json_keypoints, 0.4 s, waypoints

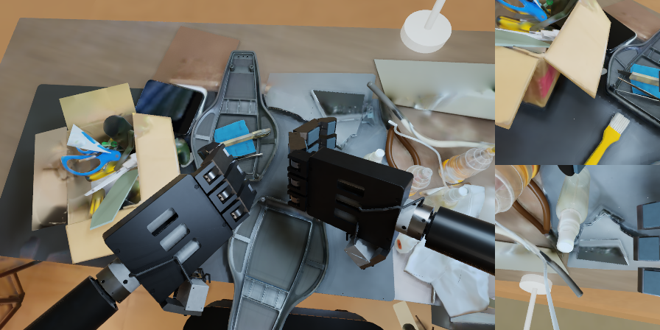R 551 -90 87, 60 -54 -59, -74 -66 -15, 70, tips -110 -57 137, -128 -135 137, -102 -153 137, -78 -173 129. L 448 178 101, 16 49 -86, 98 -14 11, 107, tips -113 47 142, -153 165 131, -129 188 131, -101 205 124. Camera 387 39 613, 31 10 -95, 8 -99 -8
{"right": {"points": [479.6, -25.1, 158.4, 584.6, -60.1, 93.8, 518.2, -119.3, 80.6], "thumb": [-110.1, -56.7, 136.7], "index": [-127.8, -135.0, 136.6], "middle": [-101.9, -153.4, 137.1], "ring": [-78.5, -173.4, 129.3]}, "left": {"points": [428.2, 120.2, 204.4, 510.1, 169.7, 108.3, 385.4, 187.2, 94.4], "thumb": [-112.9, 46.7, 141.7], "index": [-152.7, 164.8, 131.2], "middle": [-128.5, 187.6, 130.8], "ring": [-101.5, 205.2, 123.5]}}

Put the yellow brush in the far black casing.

{"right": {"points": [479.4, -26.3, 156.2, 584.1, -61.9, 91.8, 518.3, -120.3, 78.5], "thumb": [-109.6, -56.7, 136.8], "index": [-128.3, -135.5, 136.5], "middle": [-101.8, -153.1, 137.1], "ring": [-78.7, -173.6, 129.2]}, "left": {"points": [369.1, 157.0, 161.3, 456.4, 201.7, 65.1, 327.7, 237.8, 58.2], "thumb": [-112.9, 43.7, 143.0], "index": [-159.3, 172.1, 128.3], "middle": [-135.1, 195.3, 127.8], "ring": [-107.5, 212.8, 120.4]}}
